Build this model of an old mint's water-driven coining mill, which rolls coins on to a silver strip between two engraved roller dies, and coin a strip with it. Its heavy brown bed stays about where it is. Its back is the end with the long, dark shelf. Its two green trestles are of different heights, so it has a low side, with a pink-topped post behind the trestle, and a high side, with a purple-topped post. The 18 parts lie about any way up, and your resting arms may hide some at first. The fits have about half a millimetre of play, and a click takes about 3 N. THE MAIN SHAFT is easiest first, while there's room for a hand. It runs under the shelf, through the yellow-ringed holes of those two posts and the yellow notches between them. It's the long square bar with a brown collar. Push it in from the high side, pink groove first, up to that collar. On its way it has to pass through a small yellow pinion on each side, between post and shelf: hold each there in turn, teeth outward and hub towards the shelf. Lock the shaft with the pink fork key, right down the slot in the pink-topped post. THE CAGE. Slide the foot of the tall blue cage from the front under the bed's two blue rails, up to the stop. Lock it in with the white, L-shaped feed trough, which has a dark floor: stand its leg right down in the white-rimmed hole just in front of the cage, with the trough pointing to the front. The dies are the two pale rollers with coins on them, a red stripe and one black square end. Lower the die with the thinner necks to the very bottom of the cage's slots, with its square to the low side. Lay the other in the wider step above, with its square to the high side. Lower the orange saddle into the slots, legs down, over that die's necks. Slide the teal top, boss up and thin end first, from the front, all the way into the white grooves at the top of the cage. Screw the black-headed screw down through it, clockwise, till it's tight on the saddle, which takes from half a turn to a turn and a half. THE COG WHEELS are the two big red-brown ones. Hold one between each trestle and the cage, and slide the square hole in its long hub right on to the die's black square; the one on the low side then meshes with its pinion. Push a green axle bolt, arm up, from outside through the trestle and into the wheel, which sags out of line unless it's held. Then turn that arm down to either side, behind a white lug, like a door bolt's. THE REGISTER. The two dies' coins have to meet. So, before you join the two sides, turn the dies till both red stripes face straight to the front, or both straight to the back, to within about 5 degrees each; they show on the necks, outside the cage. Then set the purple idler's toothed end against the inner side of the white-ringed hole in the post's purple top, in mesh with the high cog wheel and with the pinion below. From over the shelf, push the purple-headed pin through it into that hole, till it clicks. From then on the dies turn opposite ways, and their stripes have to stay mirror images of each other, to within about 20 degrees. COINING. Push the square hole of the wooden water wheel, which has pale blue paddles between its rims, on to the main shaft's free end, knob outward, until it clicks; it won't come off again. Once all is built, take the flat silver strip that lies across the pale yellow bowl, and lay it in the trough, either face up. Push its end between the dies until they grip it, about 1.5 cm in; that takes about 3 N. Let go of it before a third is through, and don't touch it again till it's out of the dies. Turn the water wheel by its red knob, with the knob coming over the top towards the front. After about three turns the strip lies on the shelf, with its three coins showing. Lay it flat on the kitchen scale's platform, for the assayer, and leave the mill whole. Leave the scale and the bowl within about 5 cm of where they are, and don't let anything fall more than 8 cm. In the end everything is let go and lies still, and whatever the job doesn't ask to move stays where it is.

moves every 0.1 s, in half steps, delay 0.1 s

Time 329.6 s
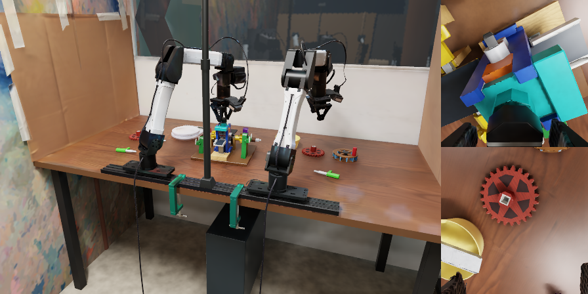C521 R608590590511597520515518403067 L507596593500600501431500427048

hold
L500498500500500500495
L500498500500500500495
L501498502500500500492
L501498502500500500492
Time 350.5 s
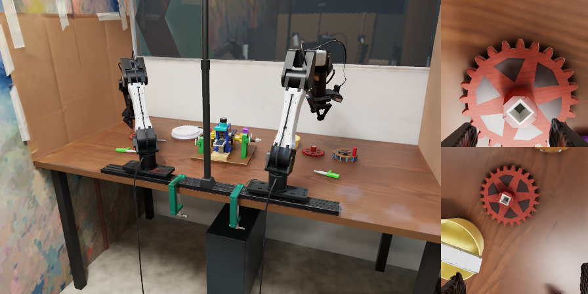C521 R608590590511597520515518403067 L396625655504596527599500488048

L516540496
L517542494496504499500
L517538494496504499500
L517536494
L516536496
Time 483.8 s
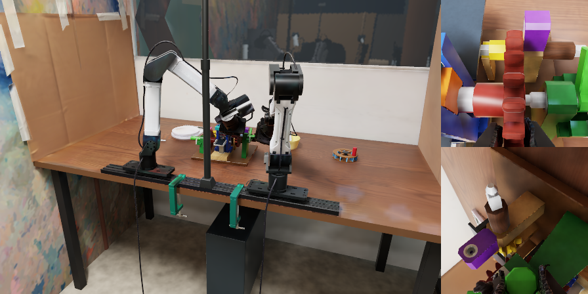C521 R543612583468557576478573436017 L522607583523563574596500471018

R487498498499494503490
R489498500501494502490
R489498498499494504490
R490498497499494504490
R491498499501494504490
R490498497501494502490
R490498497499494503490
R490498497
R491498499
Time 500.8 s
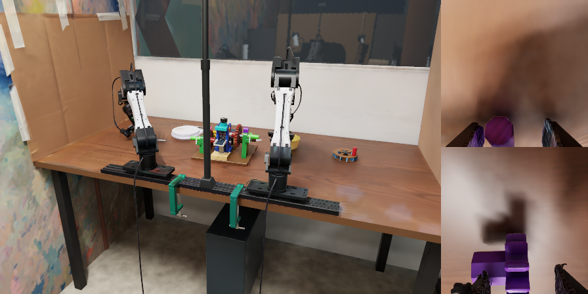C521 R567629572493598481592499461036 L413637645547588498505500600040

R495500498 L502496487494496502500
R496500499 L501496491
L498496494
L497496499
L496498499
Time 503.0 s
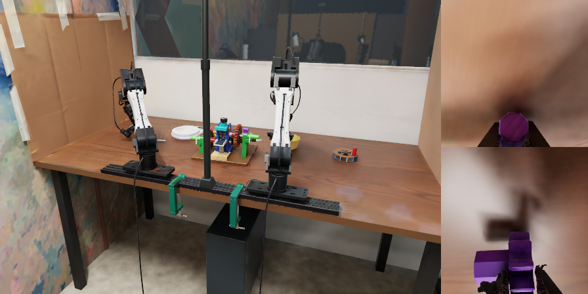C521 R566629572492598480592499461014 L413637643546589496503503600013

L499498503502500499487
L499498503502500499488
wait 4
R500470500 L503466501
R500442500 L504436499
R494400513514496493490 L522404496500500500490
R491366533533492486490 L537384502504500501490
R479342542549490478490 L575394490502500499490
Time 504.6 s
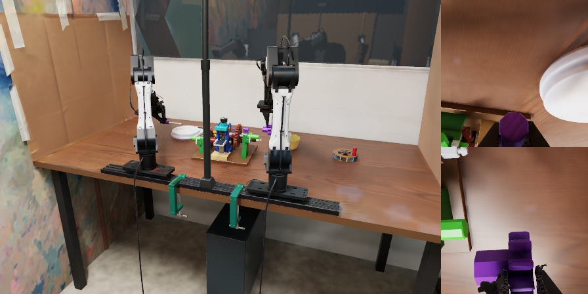C521 R555594576504599512596499471014 L438611635546589490510506599013

R464346553574512492490 L637458444477498496490
R460346555575518501490 L637456444477500496490
R454360568570526517490 L638460446476502498490
R451370575564532530490 L638466446477504500490
R450410580541534536490 L635480456481506500490
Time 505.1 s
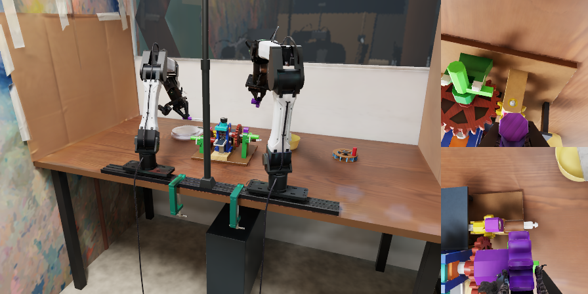C521 R543569589504583556594516470014 L467602623544586476518517597013

R448444580520532537490 L634492464485508501490
R448508578485518524490 L605512473487508500490
R446550573459506511490 L582534481487506500490
R446582551441488496490 L545540494487502500490
R445592543438476486490 L520534503488496502490
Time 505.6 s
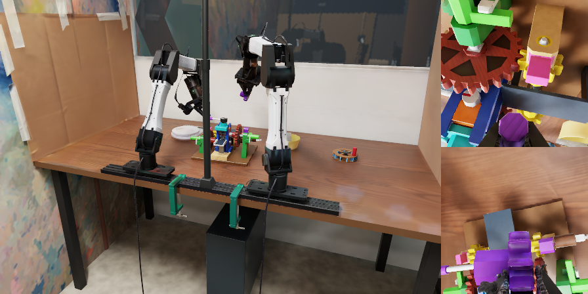C521 R532570603499588548587524457014 L490600614541586468529521593013

R456596531448470485490 L508526505490496502490
R461596529459466485490 L506522506492496501490
R478578516475472490490 L506522506492496501490
R486558516489478493490 L506522504490496502490
R493522511499486498490 L506518504492496501490
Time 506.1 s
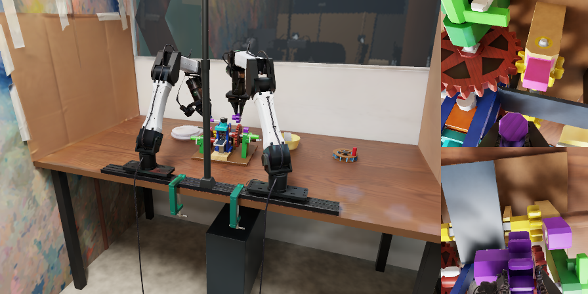C521 R525594607504599511594500465014 L491603614540585466529524593013

R499508503499490498490 L506508506
R500508500499492498490 L504500505
R500508500499494498490 L503496503
R502506499499494498490
hold
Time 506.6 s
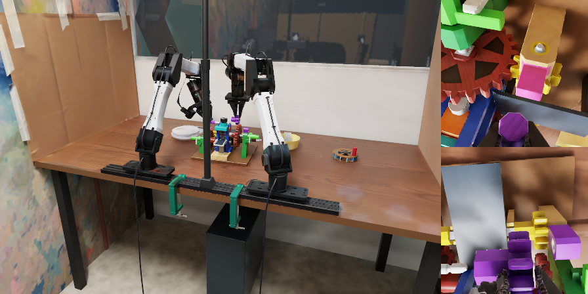C521 R524596608503599511595500468014 L492604615541584465527526593013

hold
hold
hold
hold
hold
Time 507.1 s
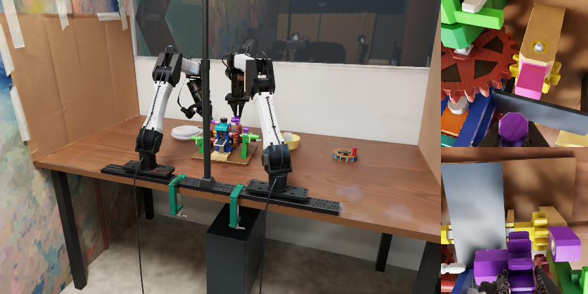C521 R524596608503599511595500470014 L492604615541584465527526593013

R501506497
R502516493503502497490
R504520488
R506508487508504497490
R508482493512504498490
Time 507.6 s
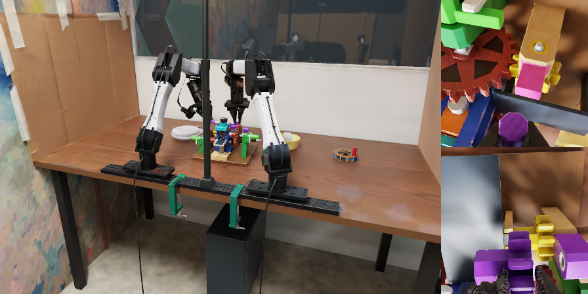C521 R524605607504600508596498471013 L492604615541584465527526593013

R511472494512506498490
R509474497510506498490
R508476499510506498490
R510482498508506499490
R510482498508506499490
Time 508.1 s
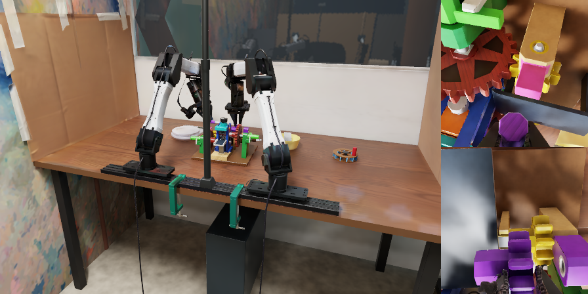C521 R524607606505599509596498471013 L492604615541584465527526593013

R510478498508506499490
R509478501508506499490
R511484500508506499490
R511486500508506499490
R511486500506504500490
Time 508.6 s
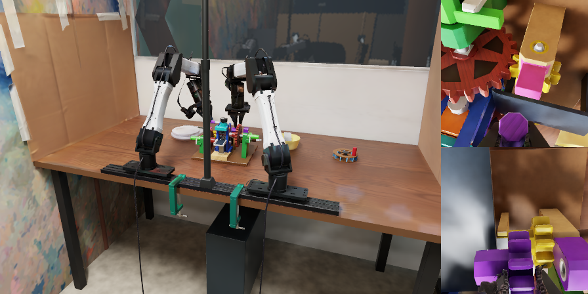C521 R524608606504599511596499471013 L492604615541584465527526593013

R509486501504504499490
R509486501504504499490
R509486501504506499490
R509486501504506499490
R509486501504504499490
R509486501504504499490
R507486502
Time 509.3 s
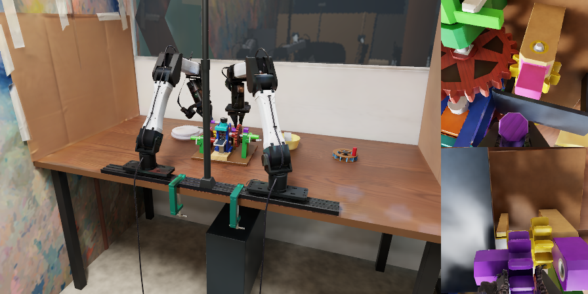C521 R525608606505599511595499470013 L492604615541584465527526593013

R504488501
R503492501
hold
hold
hold
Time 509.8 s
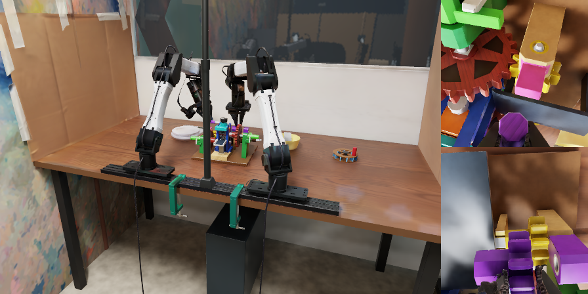C521 R525606606505599513595499469013 L492604615541584465527526593013

R499500498
R501500496502502499490
R504500494
R506498498504504501490
R507498502
R509498501
R511500500
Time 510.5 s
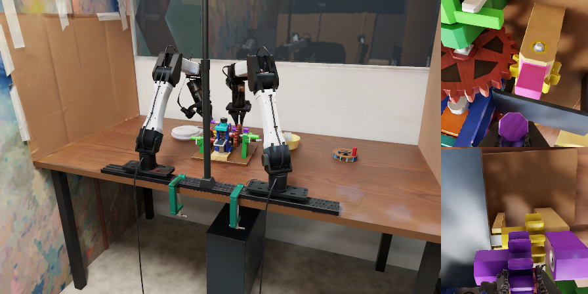C521 R526606605505599514595499468013 L492604615541584465527526593013

R511500502
R510500503
R508500504502498499490
R505500502
R505500502
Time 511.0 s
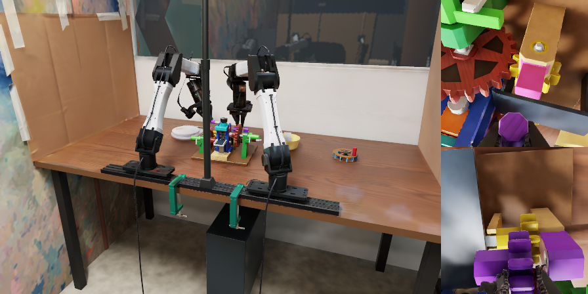C521 R527606604505599514595499467013 L492604615541584465527526593013

R505500502
R503500503
R503500503
hold
hold
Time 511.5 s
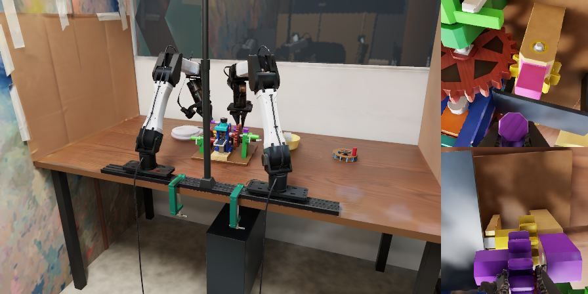C521 R527606605505599515595500468013 L492604615541584465527526593013

hold
hold
hold
R506498498 L509512497
R509498497502502499490 L516520492498502501490
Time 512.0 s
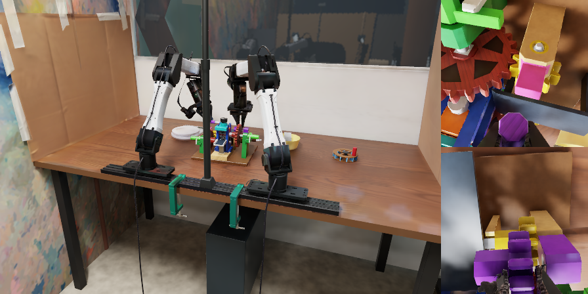C521 R527606605506599515595499468013 L492604615541584465527525593013

R509498497 L514520491
R508498497 L514524484492498503490
R506500498 L512528485492496503490
R504502499 L507524485491496503490
R504504499 L508522482491498503490
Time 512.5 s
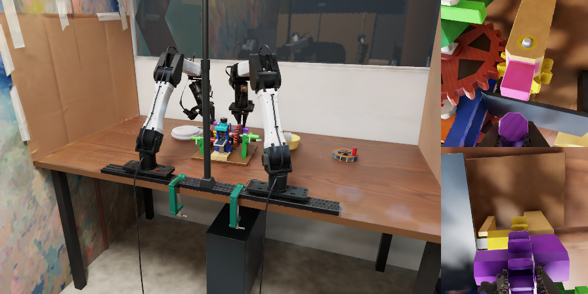C521 R529606604506599516595500468013 L495607616541585467529523593013

R502504499 L509522484491498503490
L509520484492498503490
L509520484492496503490
L509518484494496502490
L509516484492496503490
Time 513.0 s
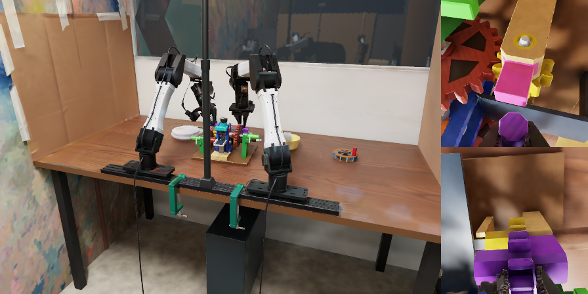C521 R529606604506599516595499468013 L497609616541585467529523593013

L509512484492496503490
L505508485492496501490
L502508489494496500490
L500508487494496500490
L500508487492496501490
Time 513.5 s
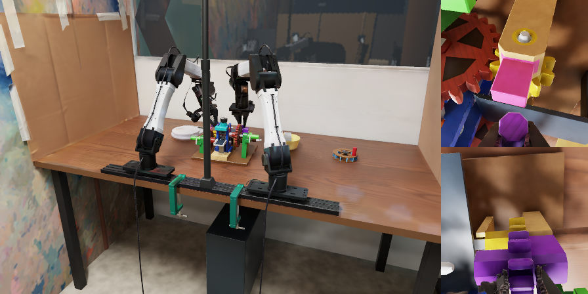C521 R529606604506599516595499468013 L499609615541585467528523593013

L499508485492498501490
L500508487494498500490
L500508489494498500490
L501504491
hold
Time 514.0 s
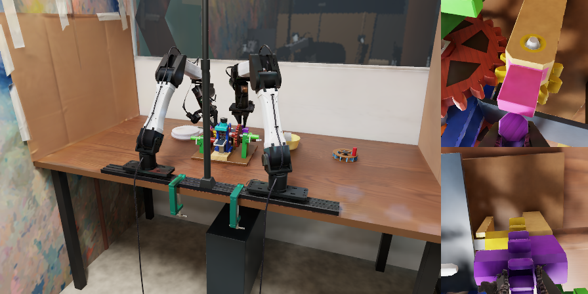C521 R529606604506599516595499468013 L498610614541584465527525593013

hold
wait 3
L504500501
L508502499
L513502500
L511502500
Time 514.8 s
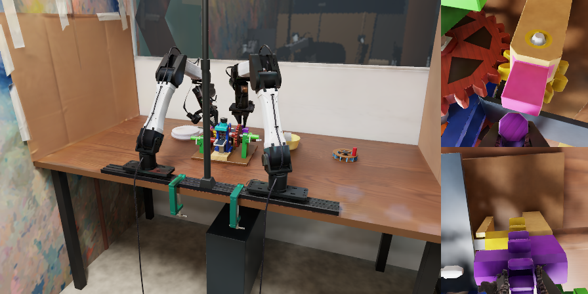C521 R529606604506599516595499468013 L499610613541584464527526593013

L511500500
L509498501
L509498501
L508498504
L506498504
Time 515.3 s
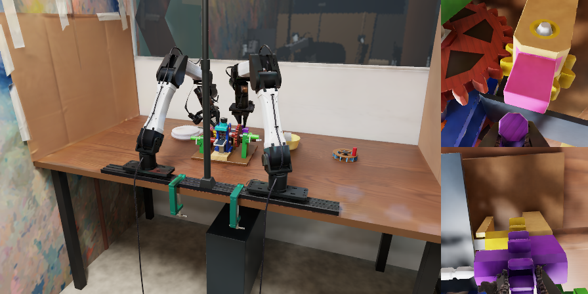C521 R529606604506599516595499468013 L501611612541584464527527592013

L504498505
L502498506
L502498506
L502498506
L502498506
L502496506
L502496506
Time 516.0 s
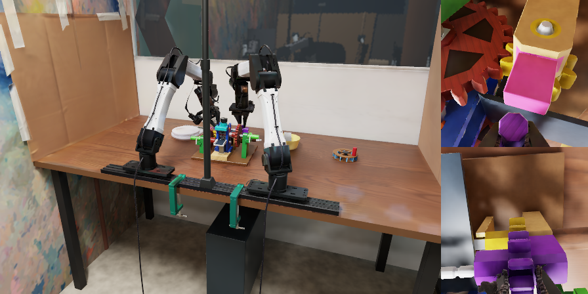C521 R529606604506599516595499468013 L501611612540584464527527592013

L502494506
L501496504
L501496502
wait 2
L503500501
L506502500499502498490
L507502502
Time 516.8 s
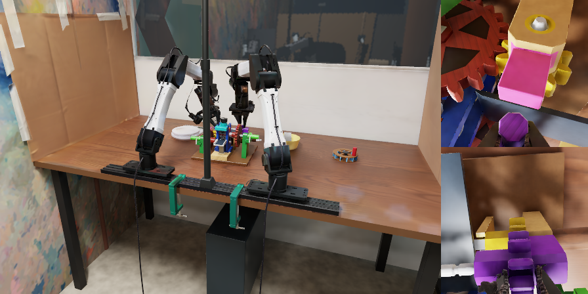C521 R529606604506599516595499468013 L502610613541584464527526593013

L508502499
L509502497
L511500496
L512500493
L516500492
L518502491
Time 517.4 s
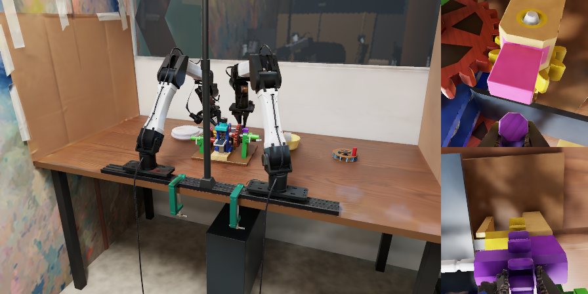C521 R529606604506599516595500468013 L502610613541584464527526593013

L516502492
L509502497
L503500497
hold
hold
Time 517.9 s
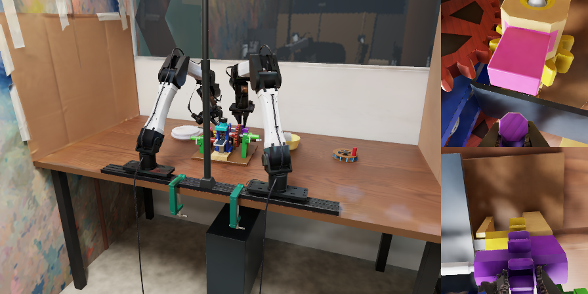C521 R529606604506599516595500468013 L504610612541584464528526592013

L508502497
L514502497
L518502496
L515502495
L511502496
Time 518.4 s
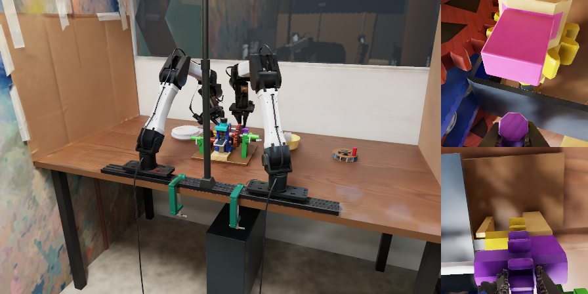C521 R529606604506599516595500468013 L507611612541583463528526592013

L509500497
L509500497
L511500496
L509500497
L508500497
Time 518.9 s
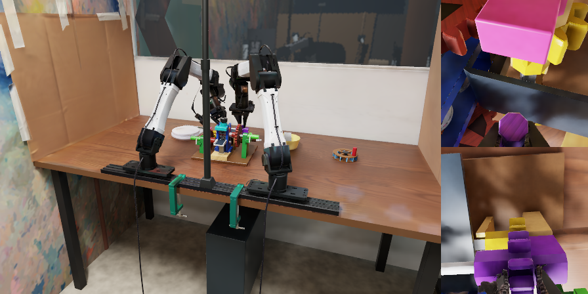C521 R529606604506599516595500468013 L509610611541583464528526592013

L504500499
hold
hold
hold
R500500500500498500514
R500500500500498500509
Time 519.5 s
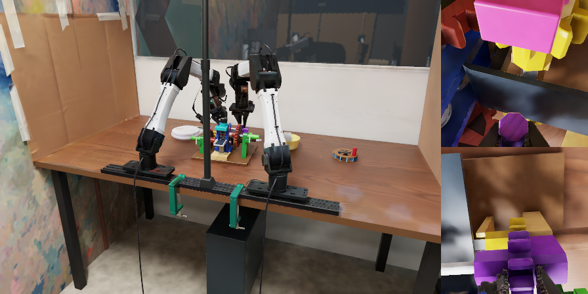C521 R529606604506599516595500468014 L510610611541583464528527592013

R500500500500500500507
hold
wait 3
R500482500503500501500
R501466502
R508454499 L503500497
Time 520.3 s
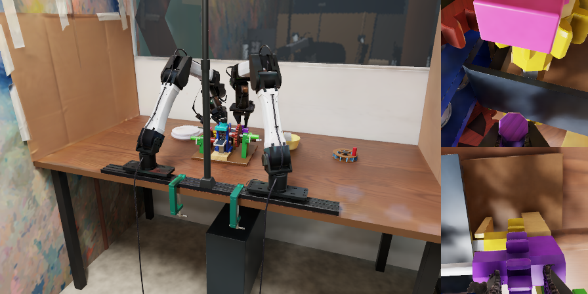C521 R530606604506599515595499467023 L510611611541583463528527592013

R512442504508500504500 L505500496
R513442508511500502500 L507500495
R517446507510500503500 L505500496
R511454507509498501500 L504500499
R509460507507498502500
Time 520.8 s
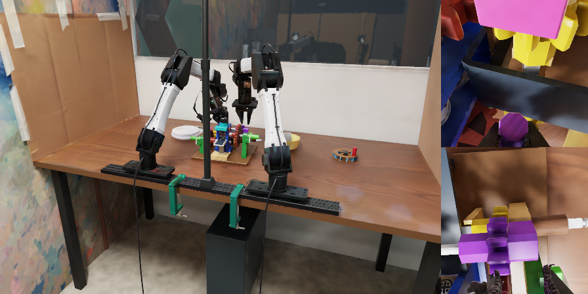C521 R533601601506599514594499467023 L511611610541584463528526592013

R508464505507498502500 L503500501
R509464507507498502500 L502500499
R505466509507498502500 L506502498
R500470511508498504500 L508502497
R498472511508498504500 L508502497
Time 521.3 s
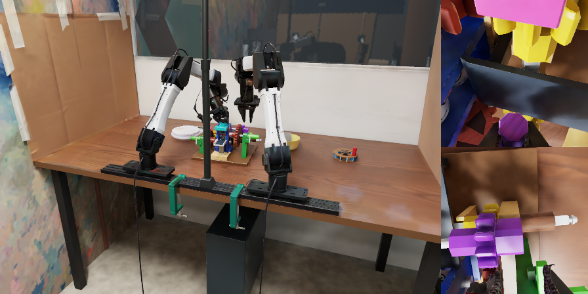C521 R535599600507599513595498468023 L512610610541584464528526592013

R498474511508498504500 L506500498
R498474511508498504500 L504502499
R497474510508500504500
R496478508505500502500
R496486506
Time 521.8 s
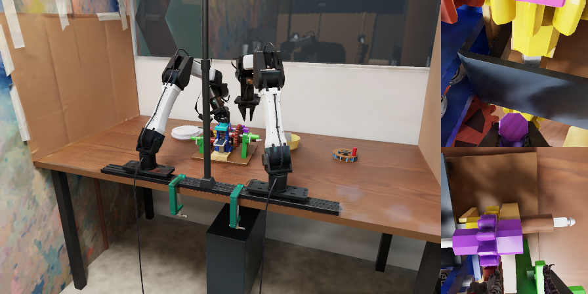C521 R535597601506599515595499468023 L513610610541584464528526592013

R497496503
R496502501
R497504499
R497504499
R498504501
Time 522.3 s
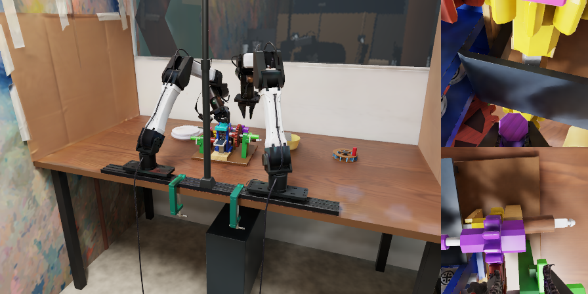C521 R534595602506599516595500468023 L513610610541583464528526592013

R500504500
hold
R500504500
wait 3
L506500498499500498490
L511498496
L515498495501500496490
L519498493
L520496491498500494490
L516494492496500495490
L516492492495500493490
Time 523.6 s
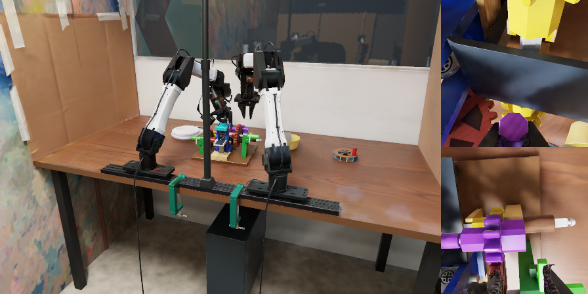C521 R534595602505599516595500468023 L516611609542583464529525592013

L519490493497500492490
L520488491499500492490
L523486492499502492490
L524486489497502492490
L526484489498502490490
L526486489498502490490
L526486489497500491490
L526486489497500491490
L526486489497500491490
L522486490497500492490
L518488491498500494490
L518488491497500492490
L518488491497500492490
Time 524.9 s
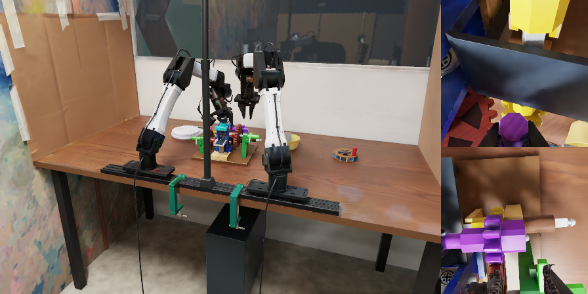C521 R534596602506599516595500468023 L517611608543583464528526592013

L520488491497500492490
L518488491497500492490
L518488491497500492490
L518488491497500492490
L518488491497500492490
L518488491497500492490
L518488491497500492490
L518488491497500492490
L518488491497500492490
L518488491497500492490
L518488491497500492490
R531506493503512497500 L509494497499500496490
R564512488505526492500 L500500500499500498490
R606520475510542486500 L502498499499500498517
R633510467515554482500 L502498499499500498517
R644498463518560479500 L494484506499500498513
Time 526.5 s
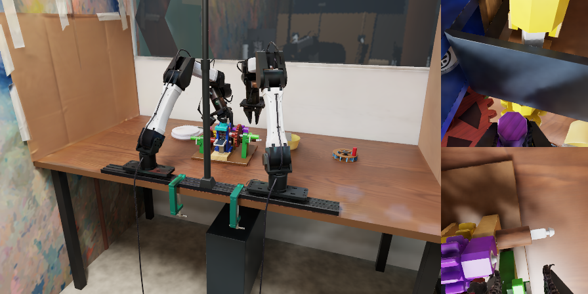C521 R544602600510598515590497456023 L517611608543583464528526592022

R644496463519564476500 L481468513
R643504461516564475500 L465442526
R643510459516566473500 L450424533503498497500
R644508458516566473500 L424424532510500486500
R644506457516568473500 L404430518515506477500
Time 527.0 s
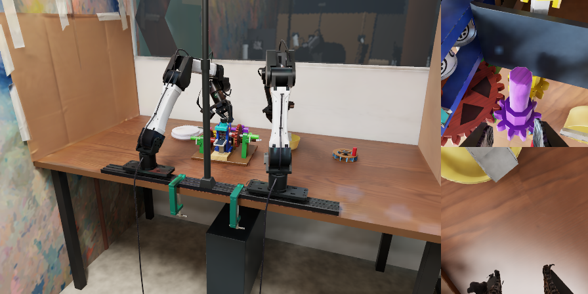C521 R573606595529595515565493424023 L515602611544582463527527592029

R644504457515568471505 L380438480524518461500
R644506457515566471505 L367440450535530449500
R643514455513566470500 L364450434548532440500
R642526451509566471500 L367462431558530437500
R639540450505564473500 L369470426568522441500
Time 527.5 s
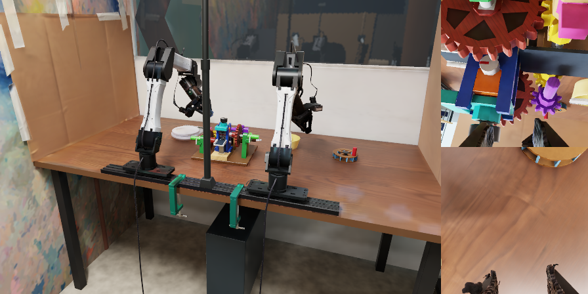C521 R602608590548587509526496404027 L490595606561573470536508593029

R635542451505562473500 L374474427578512444500
R627544456505556473500 L386474431583500453500
R619542463506550475500 L396478436586490462500
R596534476505538479500 L423482451576486475500
R573528484505528483500 L446486462563486486500
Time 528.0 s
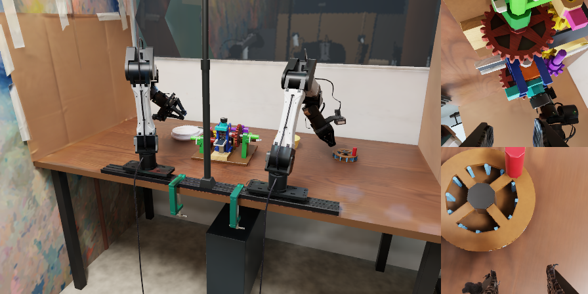C521 R628620582558581491490497401027 L464591593581558503525459588029

R544510493503518486500 L474490475542494491500
R525496497502510489500 L489494483526500497500
R515486501503506490500 L499498485514504497500
R513486502503506490500 L499500485508502499500
R513486500503504490500 L499502485506500498500
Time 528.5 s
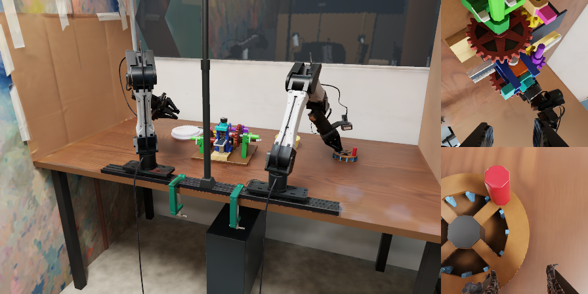C521 R633624580559580487482498402027 L459589591583552518520441578029

R511488500503504490500 L499502485
R508490497502504493500 L500500487
R505494496 L500500494
R503496497
R502496499
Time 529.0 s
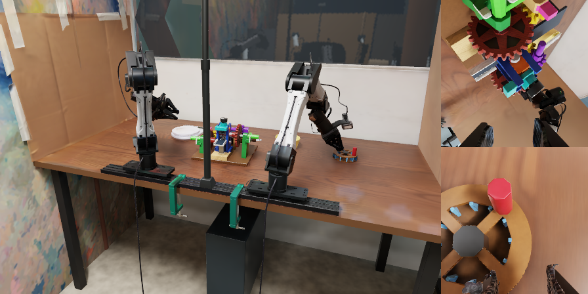C521 R635623580562578487480500402027 L459589589584551520520439577029

hold
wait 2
R511516494498500501500
R522530490
R521536486
R515546484491496505500
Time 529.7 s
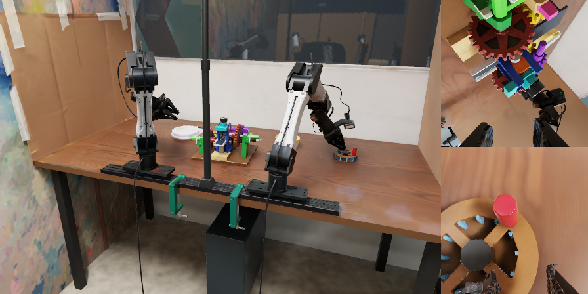C521 R638622581564576489478504403027 L459590589584551520519439577029

R510550486489494506500
R508550487489492506500
R499544485488492509500
R496544484488494509500
R495544487489494510500
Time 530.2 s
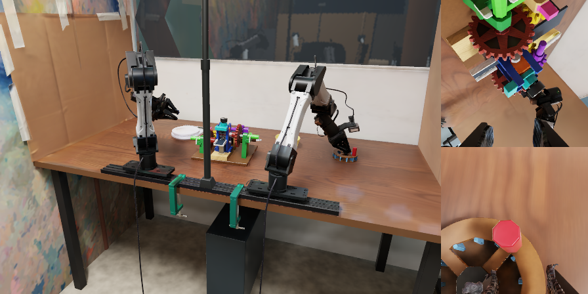C521 R643625580565575489478505403027 L459590589584551520519439577029

R497546486491494510500
R498544488491494510500
R497542492493492509500
R494544494493492509500
R492540495493492509500
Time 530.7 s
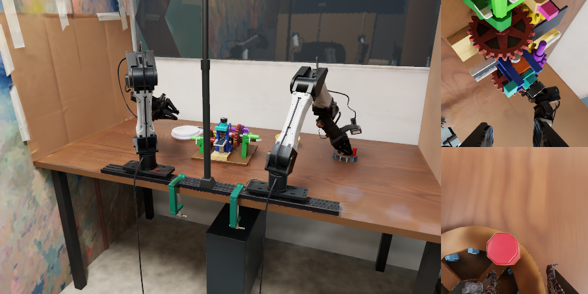C521 R645627580565575489478505403027 L459590589584551520519439577029

R487538492491494510500
R484536491491494510500
R484536491491494510500
R484534491491494510500
R484534491491494510500
